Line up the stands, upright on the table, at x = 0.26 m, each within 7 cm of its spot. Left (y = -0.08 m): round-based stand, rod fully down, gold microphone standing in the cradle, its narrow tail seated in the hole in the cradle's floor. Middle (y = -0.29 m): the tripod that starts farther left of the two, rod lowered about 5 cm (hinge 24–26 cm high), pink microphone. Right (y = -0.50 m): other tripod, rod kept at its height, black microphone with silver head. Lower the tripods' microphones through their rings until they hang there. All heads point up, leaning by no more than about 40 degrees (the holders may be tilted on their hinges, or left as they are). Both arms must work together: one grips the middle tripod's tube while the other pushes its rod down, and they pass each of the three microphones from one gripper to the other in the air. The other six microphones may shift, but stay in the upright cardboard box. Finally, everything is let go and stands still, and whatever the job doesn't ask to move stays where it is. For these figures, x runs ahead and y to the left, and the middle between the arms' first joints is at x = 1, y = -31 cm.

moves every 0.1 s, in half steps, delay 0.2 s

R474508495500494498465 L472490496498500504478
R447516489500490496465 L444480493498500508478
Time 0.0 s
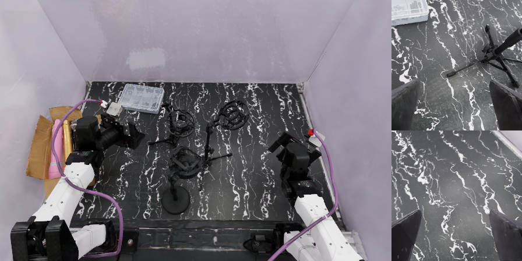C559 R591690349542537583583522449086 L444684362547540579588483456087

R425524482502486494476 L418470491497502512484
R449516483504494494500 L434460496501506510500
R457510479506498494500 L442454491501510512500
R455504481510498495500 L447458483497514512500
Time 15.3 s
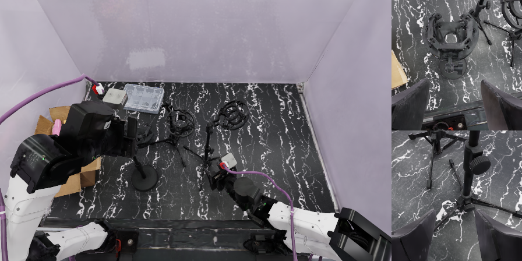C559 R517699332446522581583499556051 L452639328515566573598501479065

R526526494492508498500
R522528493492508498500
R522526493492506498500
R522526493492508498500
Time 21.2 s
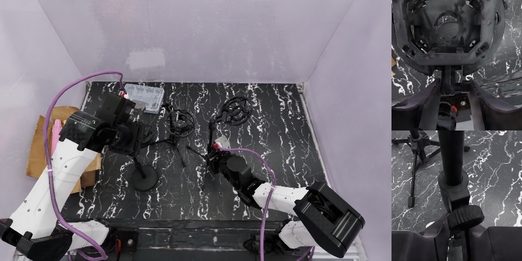C559 R514703348446527580583500556013 L452664331511590543597500476036

R550468465512452501490 L479590449463500516490
R546474459510448499490 L477588447465500516490
R546476459512448499490 L477586447465500516490
R547484457512448499490 L475594444465500516490
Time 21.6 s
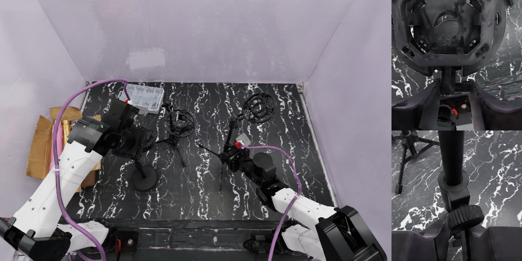C559 R531699348439524575578501563013 L452672331510591541597501475036

R543494454512448499490 L475600442465500516490
R522492459510454501490 L475586442465500516490
R504502462510462503490 L475588440465500516490
R490510469510466503490 L474592438463500516490
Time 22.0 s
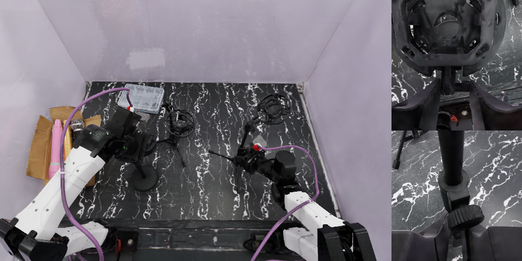C559 R543701345430525567569500573013 L452680331510591541597501475036

R488526471504476502490 L474586438463500516490
R495530482500484502490 L474570438463500516490
R500500500500500500490 L500500500500500500490
R500500500500500500490 L500500500
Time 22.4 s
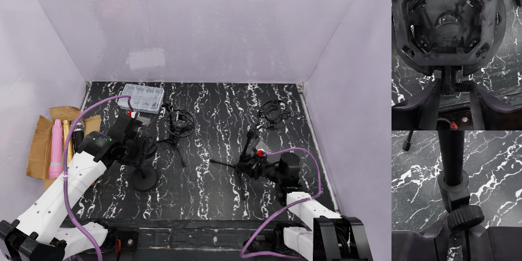C559 R544706340423527558561502579013 L452684331510590542597501475036

hold
hold
hold
R498502492498496502490
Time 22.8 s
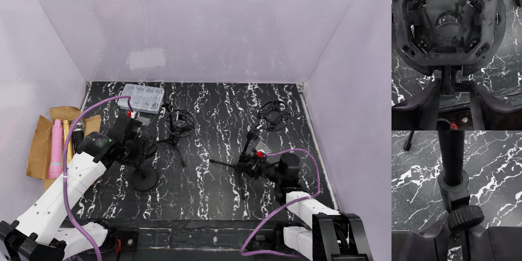C559 R544706341423526558560501580013 L452684331510590543597501475036

R495504488498492502490
R495506484498490502490
R495506484498492502490
R495506484498492502490
R495506486498492502490
R495506486498492502490
R495506486498492502490
R495504486498492502490
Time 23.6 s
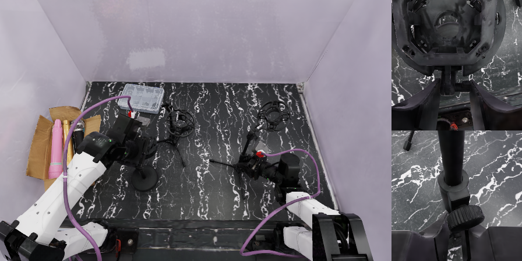C559 R544706340423526558560501580013 L452684331510590543597501475036

R495504488498494502490
R496504492
R498504494
R500504498
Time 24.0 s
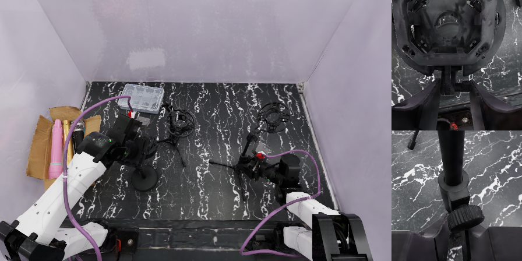C559 R543706339421525556558501582013 L452684331510590543597501475036

R500502498
hold
hold
R500502500498502500516 L500492498498500500514
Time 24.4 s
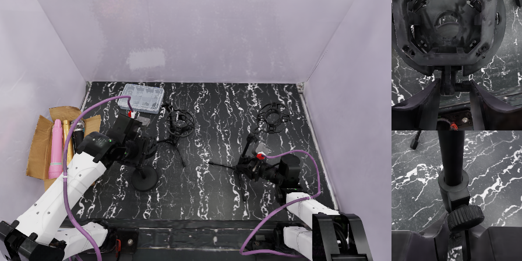C559 R543706339420525555557501582013 L452684331510590543597501475036

R500502500498502500516 L500484500498500500514
R500502500498502500515 L500468498498500500513
R500496504 L500448498
R523482491502502500508 L502420494506500498510
R546470475502502500508 L505406484508500498510
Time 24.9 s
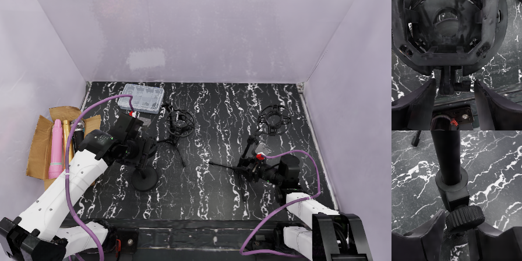C559 R543708338420526554557503582028 L452684330510591540597501475048

R548470475502500500506 L503424482506500498508
R540458468500498500500 L518444469510500497495
R530450466492494500500 L528460460512500495494
R530442472492496500500 L534462458516498493495
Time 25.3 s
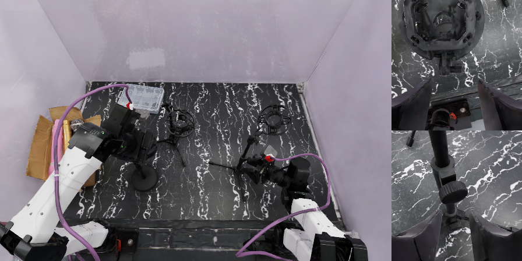C559 R550703336423525559561500580036 L454672330513589543596499473058

R526422473494496498527 L538474464527496490500
R516422469490496497527 L540494472533492488500
R514418467488498499519 L547514477537494486500
R510438473490498499500 L538508496533490486500
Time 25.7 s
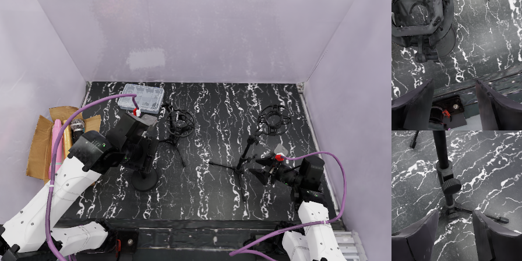C559 R555694333424526559562500579053 L461670322517587546595498468053

R506440472488498501500 L539510514537488482500
R504434470488498499500 L543518526541488480500
R506410472492500498500 L549534523543492478500
R505424478 L543516522539492480500
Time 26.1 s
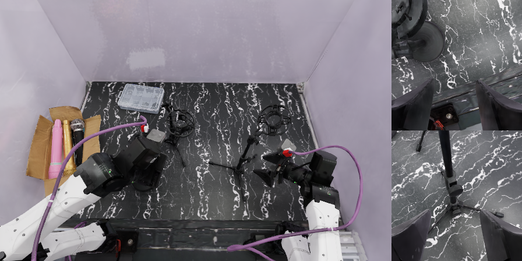C559 R557684329425530559563502578063 L467676316521582554594500465053

R500430474 L544508531542490474500
R494432472492498502500 L548506537544490472500
R494412474494498500500 L550522531546492473500
R493426482 L540506528540492474500
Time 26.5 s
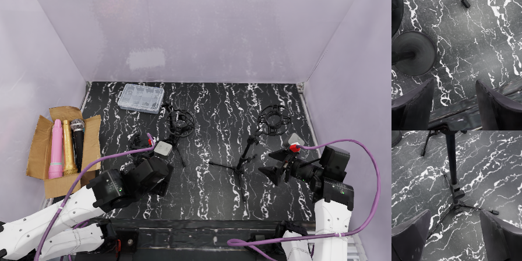C559 R558672326427533560564502577063 L473686316525574563593501462053

R485432483496500500500 L542496528542492470500
R479436483494502500500 L544486529544492466500
R473418482 L549496523546492467500
R479430489 L539486522538492472500
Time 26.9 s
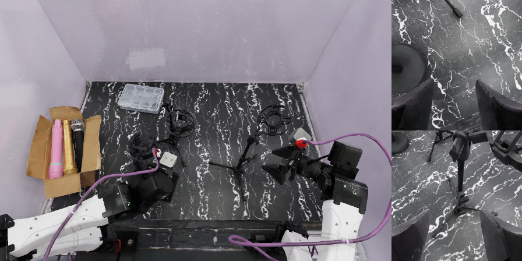C559 R557661324427534559563501577063 L478695316530564571592502460053

R472436494496506498500 L537478522540490472500
R462444500492508500500 L537474520542490470500
R450428503494510498500 L537486510546492473500
R445422521500516498500 L534486504546492475500
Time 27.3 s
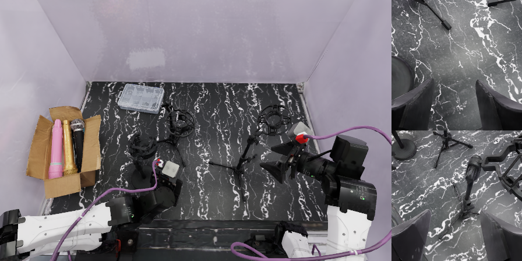C559 R552651321426535558562501579063 L483699316536551579591499459053

R444426539502522500500 L532476506548490473500
R443436555500526502500 L530464504548488469500
R467452558502530502500 L520458509538486472500
R464454568504532504500 L516454505538486472500
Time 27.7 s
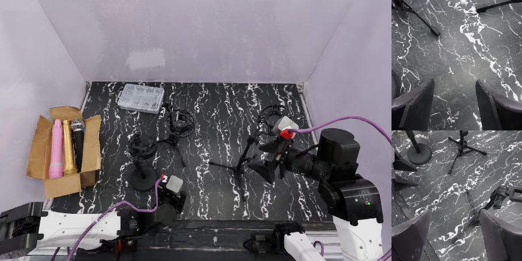C559 R541643318424538553558502582063 L487705313540535584590504456053

R458452570508532506500 L512452503538486470500
R438442573510528509500 L510466493542488472500
R448442565512524509500 L504464494531488476500
R450446571513528511500 L502444502522486469500
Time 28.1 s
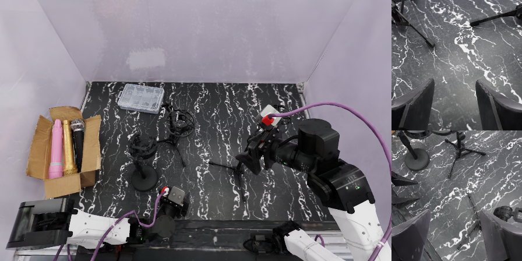C559 R533642323429542556563505577063 L491707312542519589590508456053

R448448571513528511500 L500434506514486467500
R434444572515526513500 L496448508507488474500
R444438563517522515500 L492468508505490484500
R446442567517522515500 L492480506503492490500
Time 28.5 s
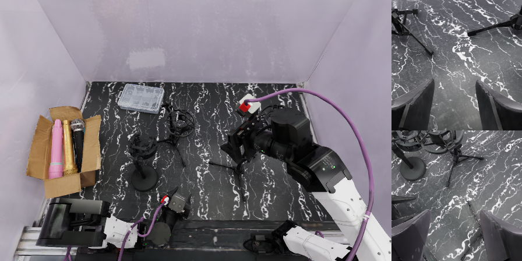C559 R523642331433545559569505573063 L492704311541507591591506458053

R442446569517524515500 L492484504502494494500
R428442574517522517500 L494490504502496496500
R438448563515518515500 L496492502
R440452565517520515500 L498496500
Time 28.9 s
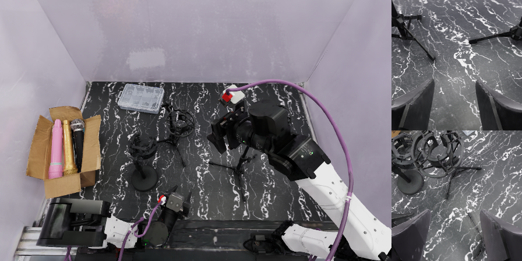C559 R514641338437544564573505568063 L492702312539504592592503461053

R438448565519520517500
R424446570521520517500
R436448560519518517500
R436454560519518517500
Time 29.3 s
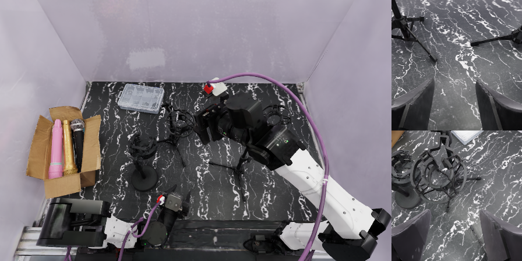C559 R505642345440543568576504565063 L491701312538503592592502462053

R436452560521518517500
R426446566523516517500
R437450558521516517500
R445454551519514515500
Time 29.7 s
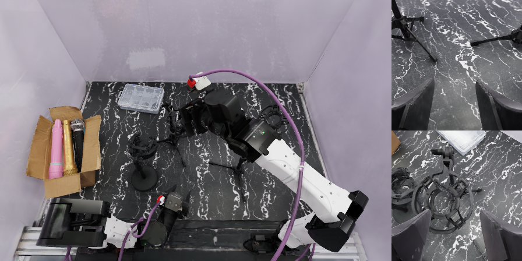C559 R495643352443541572579502561063 L491701312538503592592502462053

R453452543519514515500
R454446539521512517500
R458448538519512517500
R464454532517510515500
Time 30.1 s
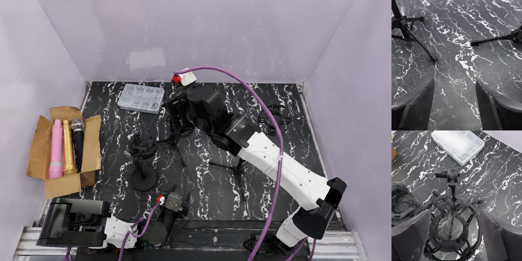C559 R487644358446538575581500559063 L491701312538503592592502462053

R468452530517510515500
R470452526517508515500
R473452524515508515500
R473452524515508515500
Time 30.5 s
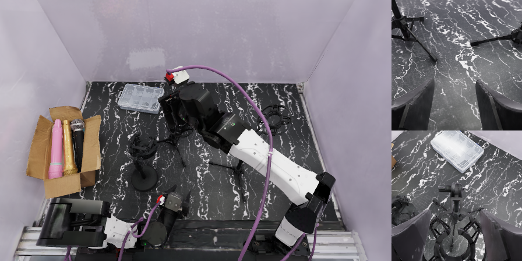C559 R483644361447536577582499557063 L491701312538503592592502462053

R473454524515508513500
R477456521515508513500
R481456517513506513500
R487454513513506513500
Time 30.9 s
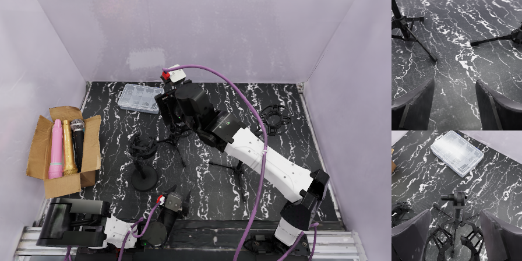C559 R481644363447535578583499556063 L491701312538503592592502462053

R489452513513506513500
R489454513513506513500
R489454511513506513500
R489458509511506513500
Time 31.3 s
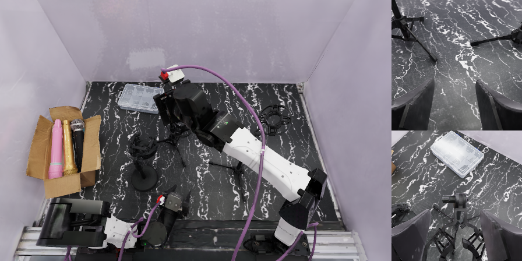C559 R480644363448534578583499556063 L491701312538503592592502462053

R494472508508504508500
R496488504
hold
R500508500
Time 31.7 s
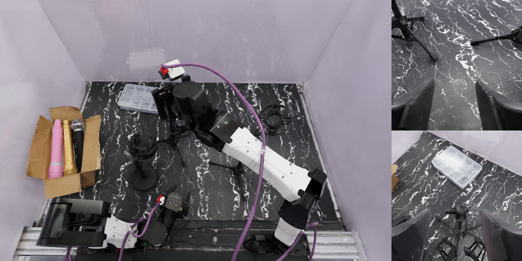C559 R479638364448527581584500554063 L491701312538503592592502462053

R500508500
R500506498
R500506498
R500506498
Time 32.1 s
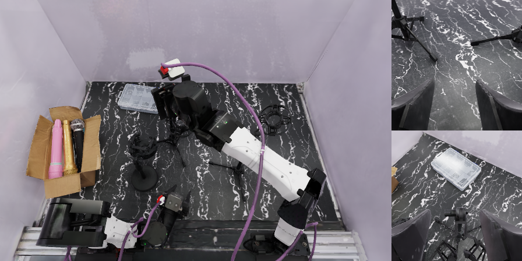C559 R479638365448526582584500553063 L491701312538503592592502462053

R500506498
R500506498
R500506498
R500506498
R498524504486498491500
R493544510475498485500
R491558516467496478500
R493568512465496476500
R508562506471498480500
R516554505477500485500
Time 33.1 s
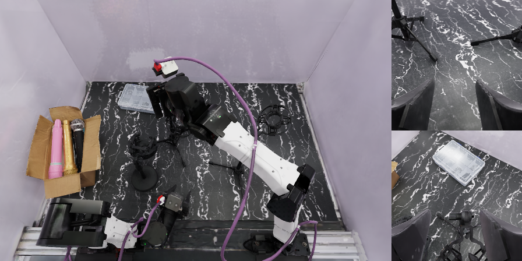C559 R475641367448535578584501555063 L491701312538503592592502462053

R516542505483500489500
R511528511488500493500
R509518513492502498500
R509518513
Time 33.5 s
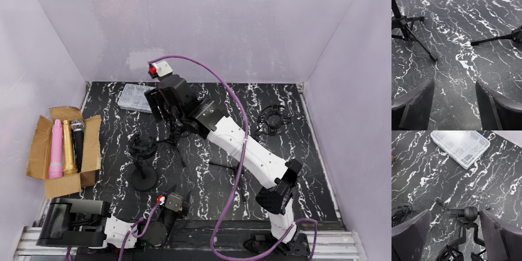C559 R474649367451547573583500556063 L491701312538503592592502462053

R509514513
R507514514
R507520516
R505524518
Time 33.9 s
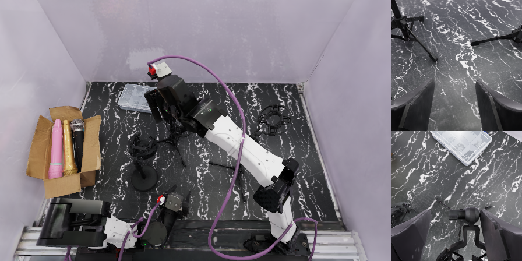C559 R474652367451549572583500556063 L491701312538503592592502462053

R505522518
R505514516
R505510514
R505510514
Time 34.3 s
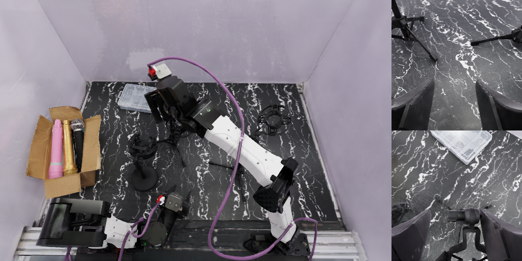C559 R474653368452550572583500556063 L491701312538503592592502462053

R507512512
R507510512
R507508510
R506502506
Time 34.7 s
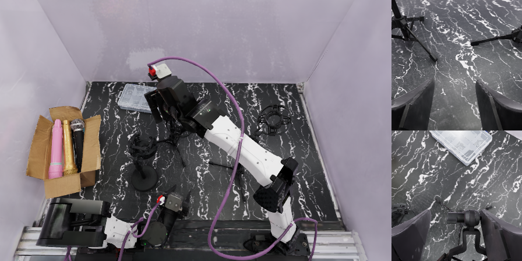C559 R474654368451549572583501556063 L491701312538503592592502462053

hold
hold
hold
hold
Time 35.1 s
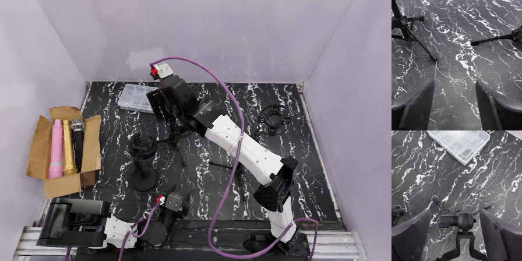C559 R475655370452550572584501555063 L491701312538503592592502462053

hold
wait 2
R502498500500500500488
R502498500500500500488
R504498500500500500460
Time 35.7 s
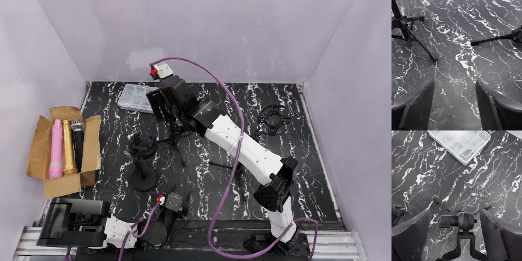C559 R475655370452550572584501555061 L491701312538503592592502462053

R504498500500500498460
R504500498500498498460
R504500498500498498463
R504500498500498498463
